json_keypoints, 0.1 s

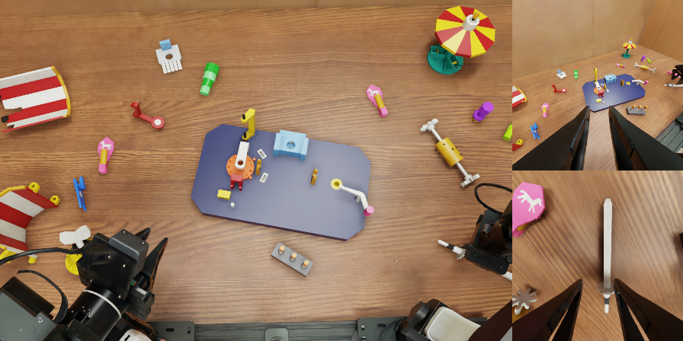R 156 -396 43, 0 -12 -99, -87 49 -6, 43. L 140 180 280, 80 -45 -41, -49 -87 0, 26. Camera 30 36 886, 33 -1 -94, -2 -100 0
{"right": {"points": [155.6, -381.7, 162.2, 183.5, -411.3, 45.0, 129.0, -380.9, 41.1]}, "left": {"points": [44.0, 233.2, 328.5, 128.5, 159.5, 279.8, 151.1, 199.9, 280.0]}}

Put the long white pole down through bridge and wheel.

{"right": {"points": [148.6, -378.3, 144.7, 174.8, -404.0, 26.0, 119.1, -373.0, 24.2]}, "left": {"points": [44.2, 233.1, 328.4, 128.7, 159.6, 279.6, 151.2, 199.6, 279.8]}}
